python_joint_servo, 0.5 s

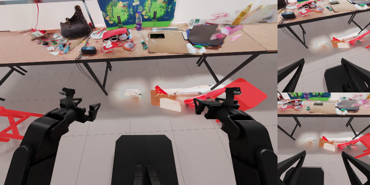R joints 27 13 -13 -135 -18 0 52, 392 -282 184, 84 -1 -55, 0 -100 1, 99. L joints -27 -22 17 133 32 -11 -56, 385 272 184, 76 -20 -62, -26 -97 0, 99. Torso joints 38. Base. Camera 216 28 566, 50 2 -86, 0 -100 -2
right.servo_j([0.478, 0.221, -0.235, -2.354, -0.313, 0.008, 0.909])
right.gripper.move(0.099)
left.servo_j([-0.479, -0.387, 0.298, 2.324, 0.561, -0.193, -0.986])
left.gripper.move(0.099)
torso.move(0.038)
base.move(0.000, 0.000, 0.000)

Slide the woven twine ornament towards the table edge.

base.move(0.019, 0.002, 0.000)
